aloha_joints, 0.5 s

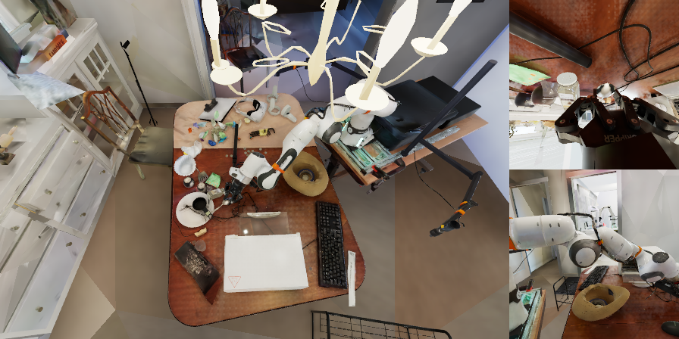R joints 0 87 8 -42 30 172 -44, 906 33 49, 68 17 -72, -23 97 0, 44. Camera 991 578 1195, -24 -49 -84, -90 43 0
[-0.005, 1.525, 0.143, -0.733, 0.516, 3.002, -0.777, 0.50]

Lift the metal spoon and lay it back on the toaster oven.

[0.003, 1.572, 0.125, -0.661, 0.495, 2.987, -0.745, 0.04]
